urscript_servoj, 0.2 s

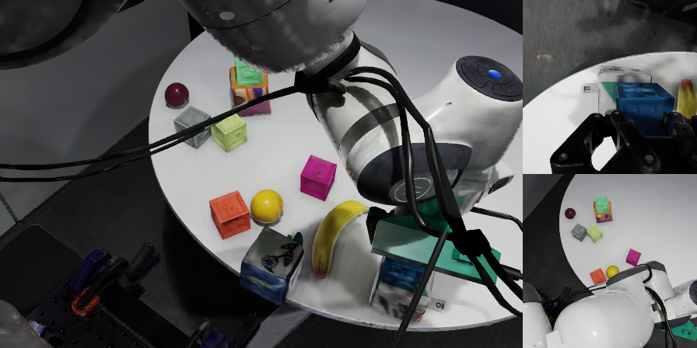R joints -28 17 -6 -131 5 147 -54, 438 -298 114, -1 2 -100, -28 96 2, 43. Camera 17 -341 754, 53 37 -77, 58 -82 0
servoj([-0.4920, 0.3037, -0.1041, -2.2824, 0.0892, 2.5706, -0.9463])
rq_move(130)

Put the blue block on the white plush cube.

servoj([-0.4835, 0.3379, -0.1197, -2.2570, 0.0799, 2.5918, -0.8993])
rq_move(248)
